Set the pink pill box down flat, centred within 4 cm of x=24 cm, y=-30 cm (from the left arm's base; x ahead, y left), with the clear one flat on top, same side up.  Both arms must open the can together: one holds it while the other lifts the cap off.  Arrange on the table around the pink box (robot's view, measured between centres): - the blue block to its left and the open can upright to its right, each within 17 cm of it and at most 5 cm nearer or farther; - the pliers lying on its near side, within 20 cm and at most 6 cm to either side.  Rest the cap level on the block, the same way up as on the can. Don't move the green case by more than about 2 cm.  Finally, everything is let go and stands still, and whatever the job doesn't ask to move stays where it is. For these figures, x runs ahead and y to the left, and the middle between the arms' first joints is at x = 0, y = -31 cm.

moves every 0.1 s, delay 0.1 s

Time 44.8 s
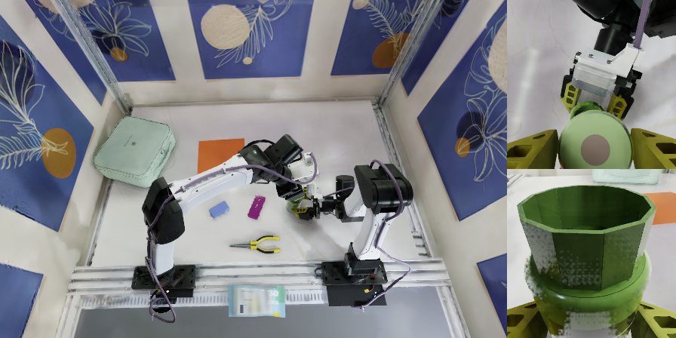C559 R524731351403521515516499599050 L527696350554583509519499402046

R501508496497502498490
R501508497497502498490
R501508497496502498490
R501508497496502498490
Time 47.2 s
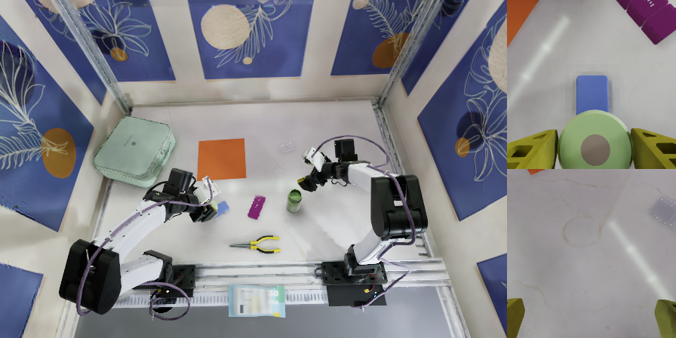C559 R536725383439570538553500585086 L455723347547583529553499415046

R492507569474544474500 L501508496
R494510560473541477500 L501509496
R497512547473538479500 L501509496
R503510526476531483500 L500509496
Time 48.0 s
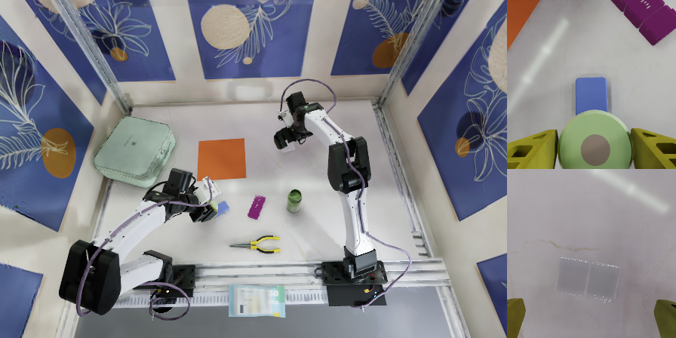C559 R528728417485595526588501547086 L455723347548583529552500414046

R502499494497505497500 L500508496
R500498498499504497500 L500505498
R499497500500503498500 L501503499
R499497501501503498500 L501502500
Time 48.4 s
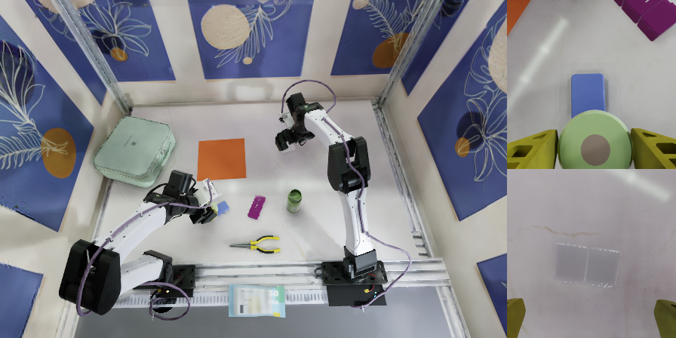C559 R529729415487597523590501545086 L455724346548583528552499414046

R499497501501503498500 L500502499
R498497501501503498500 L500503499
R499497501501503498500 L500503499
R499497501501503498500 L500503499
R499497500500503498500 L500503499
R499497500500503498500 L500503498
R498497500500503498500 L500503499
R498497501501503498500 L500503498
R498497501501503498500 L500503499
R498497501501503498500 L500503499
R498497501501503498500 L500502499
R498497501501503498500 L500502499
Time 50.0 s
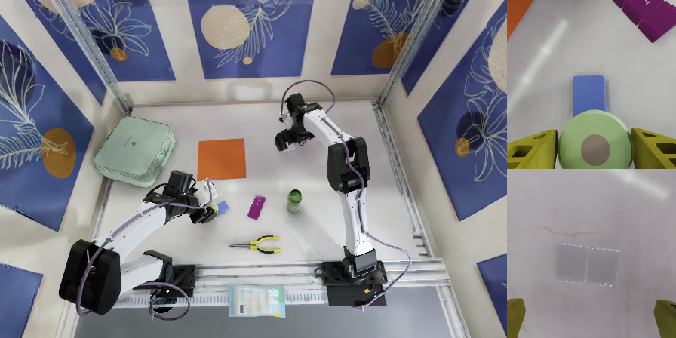C559 R529729415488597523590501543086 L455724347549582529551499414046

R499497502 L500502499
R499497502 L500502499
R498500502 L502503500499500500507
R496502504501503499500 L504504502
R496503504 L504505502
R495505504500503499500 L506504504
R495506504500503499500 L506503505
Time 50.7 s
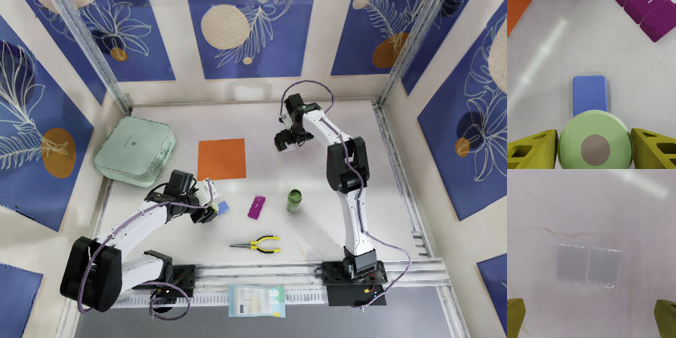C559 R528729415489597523591500542086 L455725347549583528551499414046

R495506505501503499500 L507503505
R495506505501503500500 L507502506
R494506506501503500500 L508502507
R494506507501503500500 L508501508
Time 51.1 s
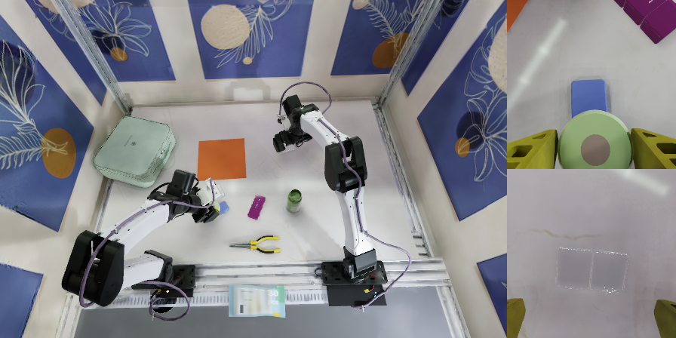C559 R527731415490597522591500541086 L457727348549583527550499414046

R494507508502503500500 L508501509
R493506508502504500500 L507500510
R494505509503503500500 L507500510
R494506510503503500500 L506501510
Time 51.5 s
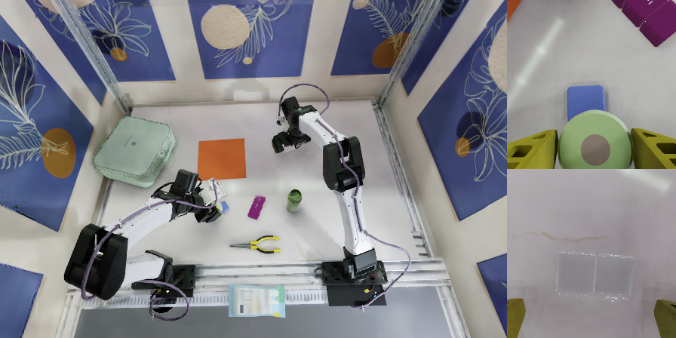C559 R526734415491597520592501539086 L458728348550583526550498413046

R494506510504503500500 L505502511
R494505511504503500500 L504502510
R494506512505502501500 L503504509
R495508511504501501500 L502505507
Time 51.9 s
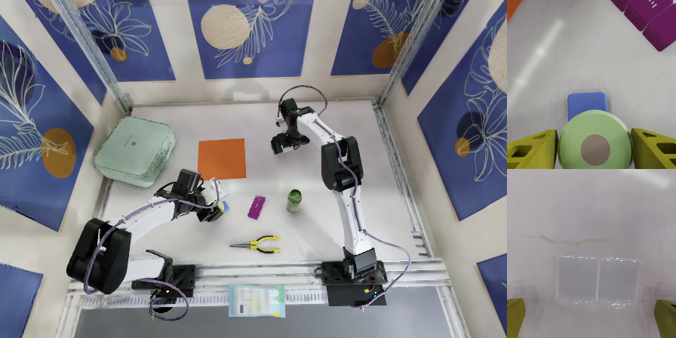C559 R526736415492598520593500537086 L460729350550582526550497413046

R496508511504501500500 L501506506
R497510508504501500500 L500508504
R497511507503501500500 L500510502
R497512507503501500500 L499511501
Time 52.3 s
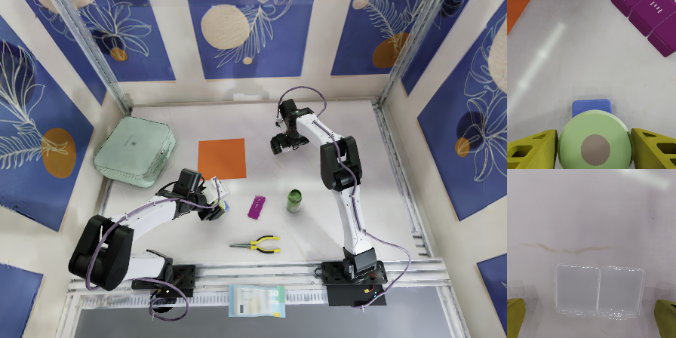C559 R525738416491597521593500537086 L460730351551582528550498413046

R498514505 L499508501
R498516504 L499506502
R498517503 L499504502
R498517503 L498505501500498502500
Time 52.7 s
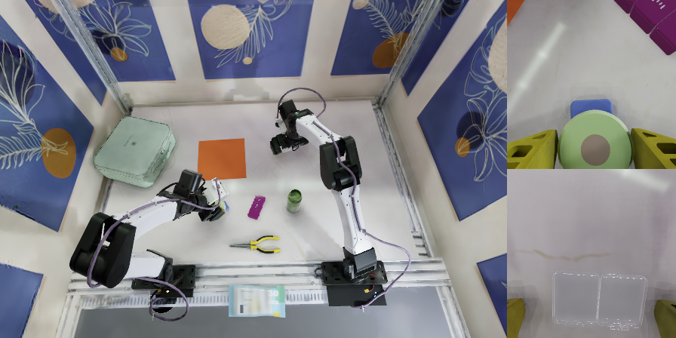C559 R525739417491597522593500537086 L461731351551582528550499413046

R498517503 L498505500499498502500
R499519502 L498505500499498502500
R500500500500500500500 L500500500500500500500
hold
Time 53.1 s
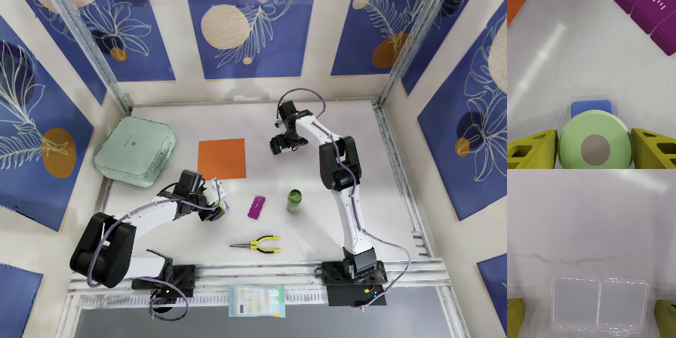C559 R525740417491597523593500537086 L461732351551581528550499413046

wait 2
R500501500500500500495 L501500499500500500526
R500501500500500500495 L501500499500500500526
R500501500500500500494 L501500499500500500516
R500501500500500500494
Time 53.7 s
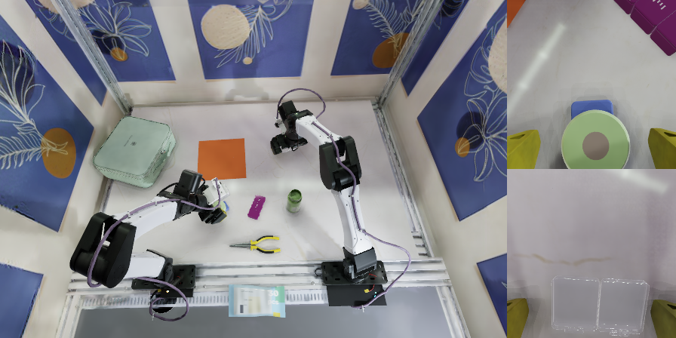C559 R525740417491597523593500537080 L461732351551581528550499413071

R500501500500500500494
R500501500500500500494
R500501500500500500494
R500501500500500500494
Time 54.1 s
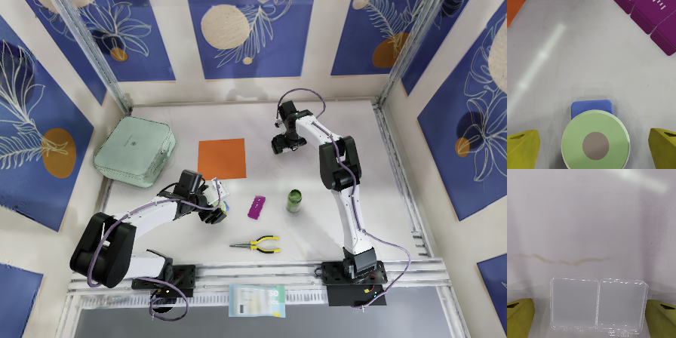C559 R525740417491597523593500537072 L461732351551581528550499413071

R500501500500500500494
R500501500500500500494
R500501500500500500494
R500501500500500500494
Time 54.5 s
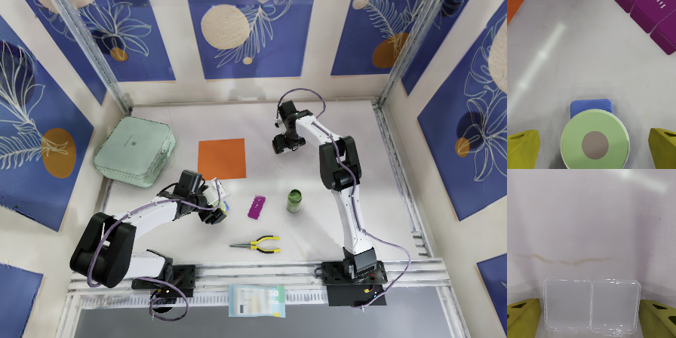C559 R525740417491597523593500537063 L461732351551581528550499413071

R500501500500500500494
R500501500500500500495
R500501500500500500495
R500500500500500500507
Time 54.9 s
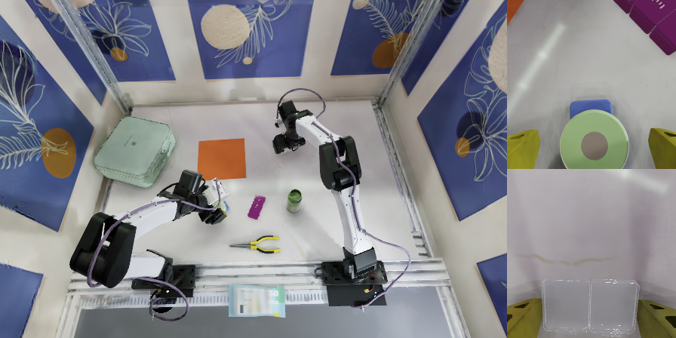C559 R525740417491597523593500537061 L461732351551581528549499413071

hold
hold
hold
R501495498 L498493500
R501488497 L496486499
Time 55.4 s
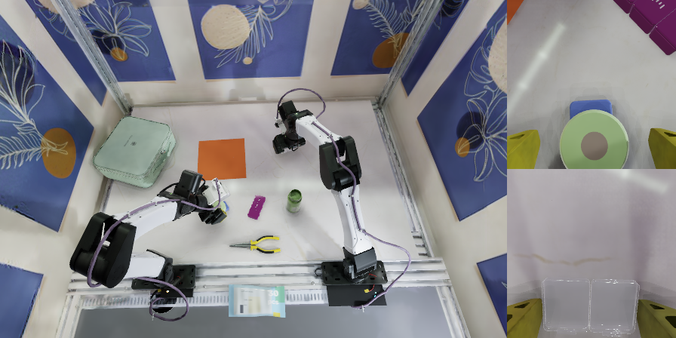C559 R525740417491597523593500537061 L461732351551581528549499413071

R502473492 L491471496
R502458487 L487460493
R496453473500494500500 L476454489495500506500
R490449462502489501500 L466456483491501511500
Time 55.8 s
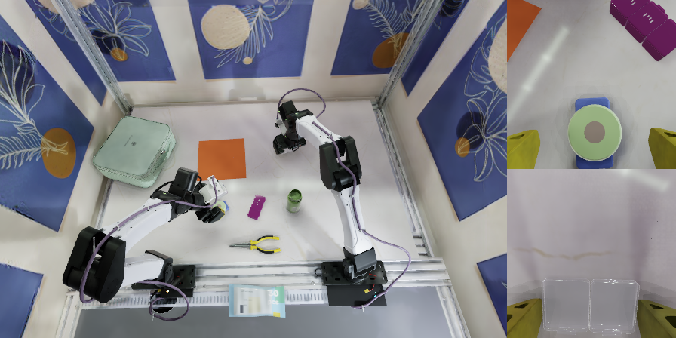C559 R525739415492597521593500537061 L459723351551580531551501414071

R478454445503481501500 L455465473486502517500
R470463436503475501500 L449473465482503521500
R464472432504473502500 L454483464483503520500
R461476436505473504500 L463490467485503517500
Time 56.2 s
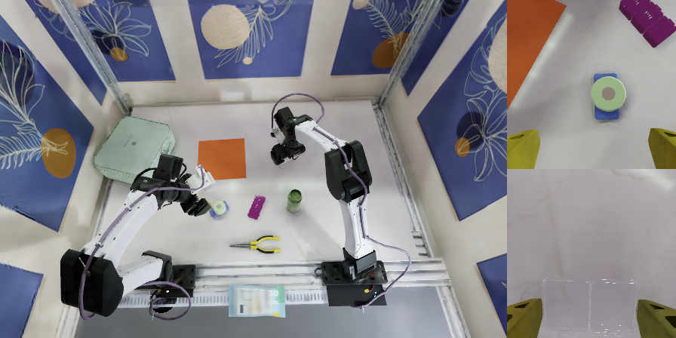C559 R521731396492598516586499552061 L449708349542586528552502414071

R461477439506472506500 L475498473488503512500
R460477442506471508500 L483499481492502508500
R459479441506469508500 L488498488495502506500
R458481439505468508500 L491496493497501505500
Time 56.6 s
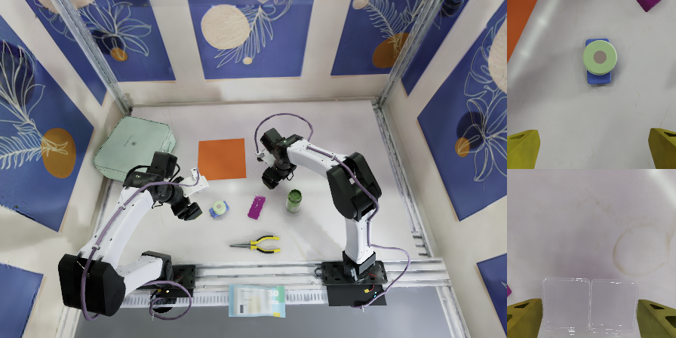C559 R511730373489599512568499574061 L443708344535592519550499413071

R461483444505471508500 L492495495498501504500
R465484450504475508500 L492495497498501504500
R474484466504482508500 L493494497499501503500
R480483478503487508500 L493495497499501503500
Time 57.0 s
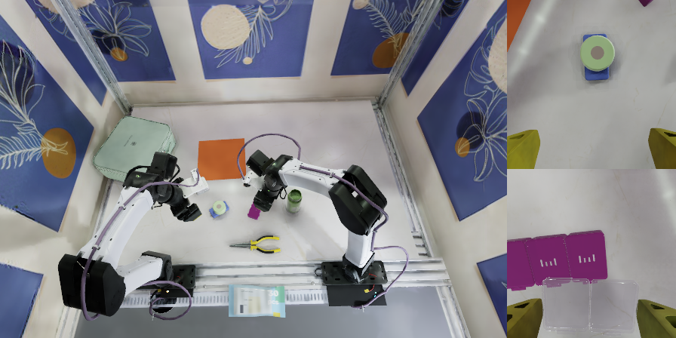C559 R501730354485598508544499590061 L443708343534592518549498413071

R486483490503492508500 L493495497499500503500
R489483497503495508500 L493495497499500503500
R491483499503496507500 L493495497498500503500
R491483499502497507500 L493495497498500503500
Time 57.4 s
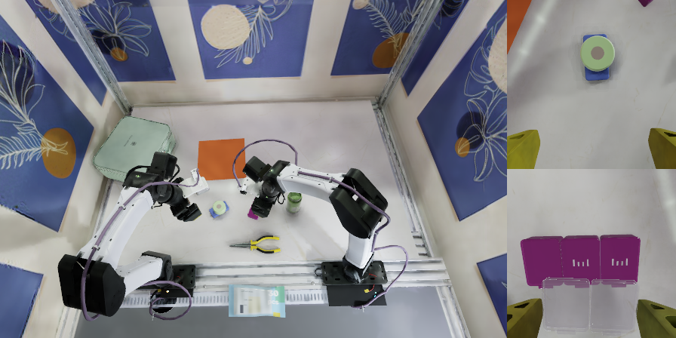C559 R499730350483598508539499592061 L443708343534592518549499413071

R491483499502497507500 L493496497498500503500
R491482499502497507500 L493495497498500503500
R491482499502497507500 L493495497499500503500
R491482499502497507500 L493495497499500503500
R491482499502497507500 L493495498498500503500
R491482499502497507500 L493496498498500503500
R492484499502497506500 L493496498498500503500
R494490499502498504500 L493496497498500503500
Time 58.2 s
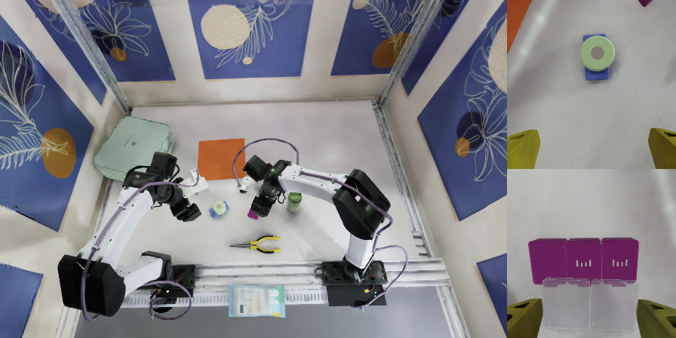C559 R498728350480598508538500593061 L443708343534592518549499413071

R496496500 L493496497498500503500
R497500500 L493496497498500503500
R498500500 L493496497498500503500
L493496497498500503500
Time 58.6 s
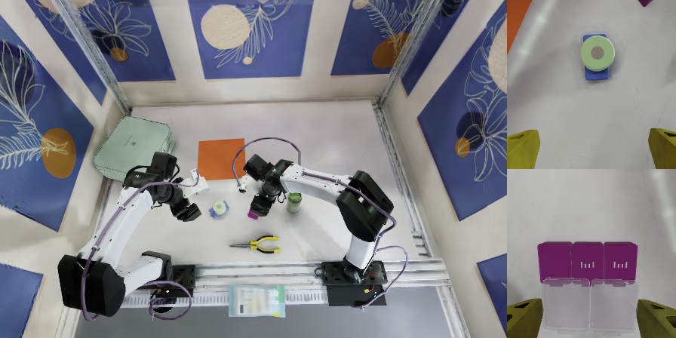C559 R497726350478597509537500593061 L442707343534592518549499413071

L494497498499500503500
L496499498
L498500498
L498500499
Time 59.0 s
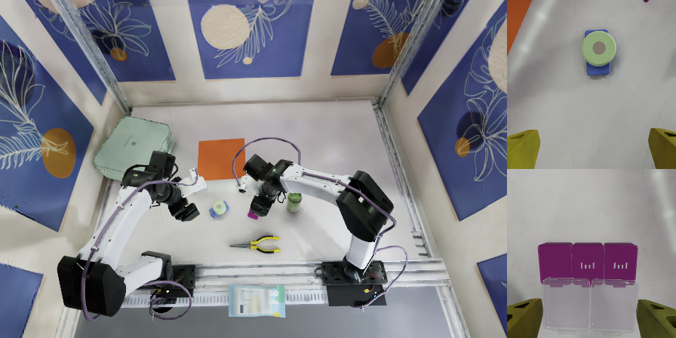C559 R497726350478597509536499593061 L441706343532593518550499413071

hold
hold
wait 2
R498502500
R496504500
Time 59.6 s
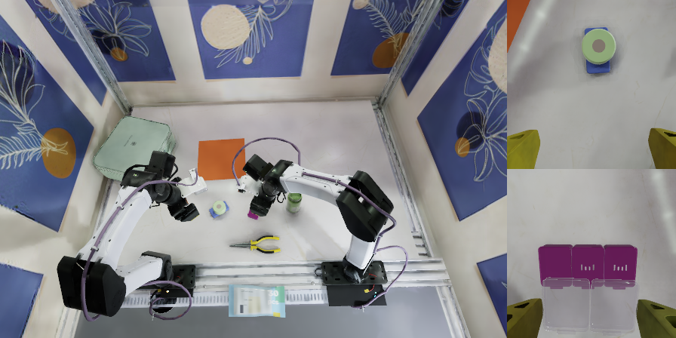C559 R496726350477597510536499593061 L441706342532593517549499413071

R496504500
R494506500
R493508500
R493509501
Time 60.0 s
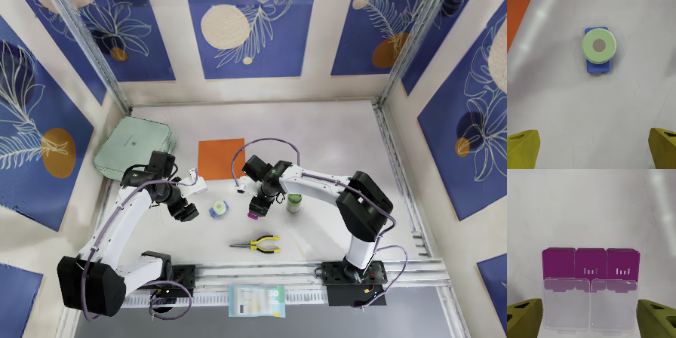C559 R495726349476597510535499594061 L441706342532593517549499413071

R494512502
R494514503498502499500
R494516502498502498500
R495517502498502498500
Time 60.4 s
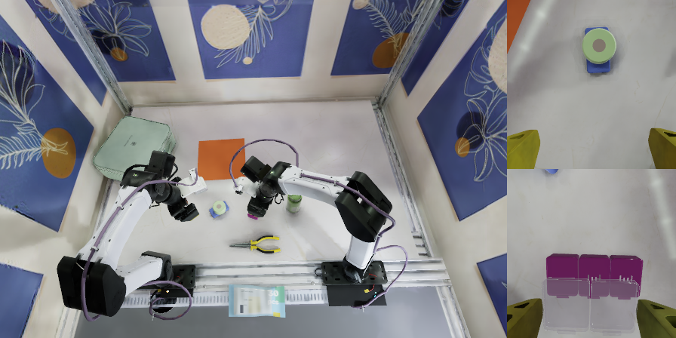C559 R494726349475596511534498594061 L441706342532593517549499413071

R495518501498503498500
R496517502498503498500
R498520501498503498500
R500522501498503497500
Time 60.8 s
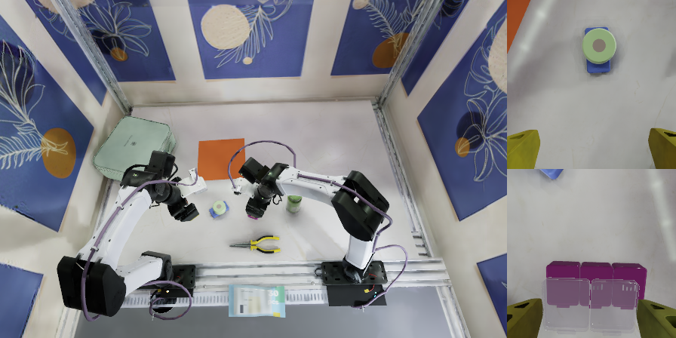C559 R492728350474596511534498594061 L441706342532593517549499413071

R501522500497503497500
R501522500497503497500
R502522500497503497500
R502522500497503497500
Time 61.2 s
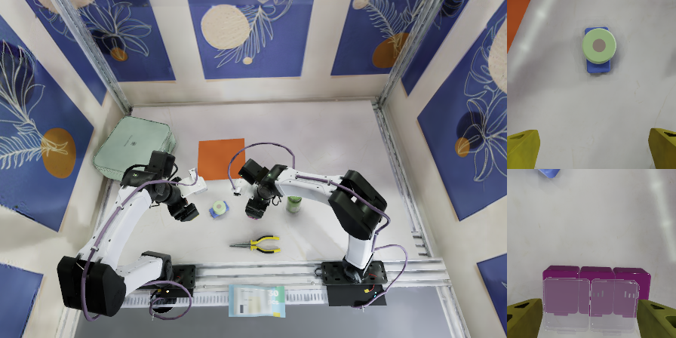C559 R492730350474596511533498594061 L441706342532593517549499413071

R502522500497503497500
R502523500497503497500
R502522500497503497500
R502523500497503497500
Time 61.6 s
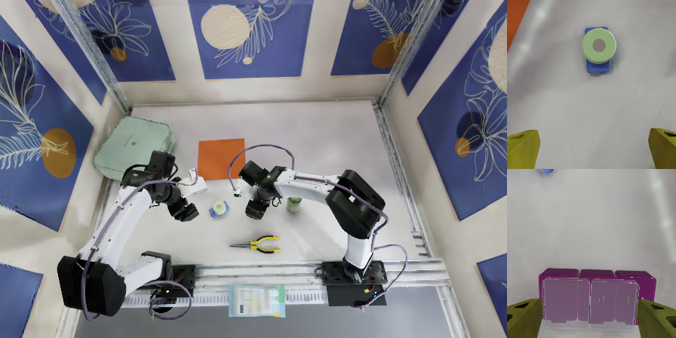C559 R492732350474596511533498594061 L441706342532593517549499413071

R502523500498503497500
R502522500498503497500
R502522500497503497500
R502523500497503497500
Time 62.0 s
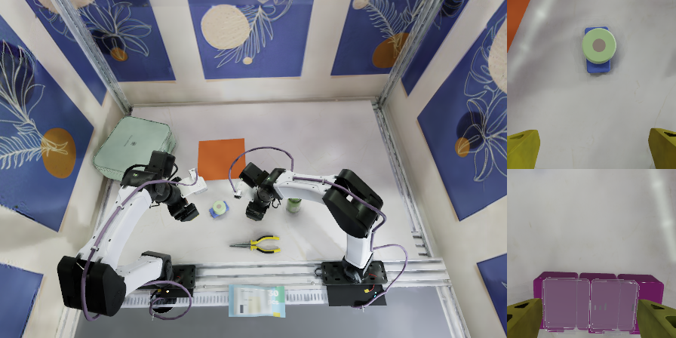C559 R492735350474596511533498594061 L441706342532593517549499413071

R503524500497503497500
R504527499497503496500
R500500500500500500500
R500500500
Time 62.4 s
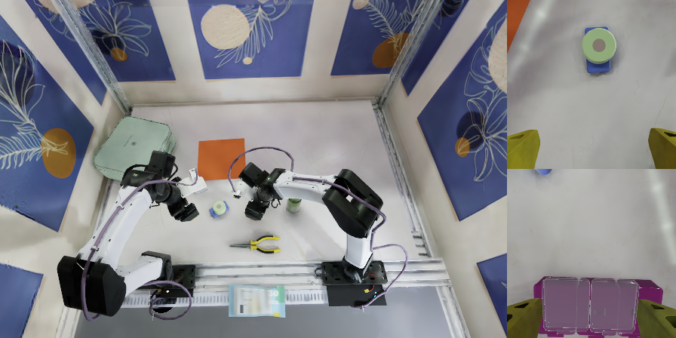C559 R491735350473596511533498594061 L441706342532593517549499413071

hold
hold
R500501500500500500514
R501501500500500500512
R500501500500500500507
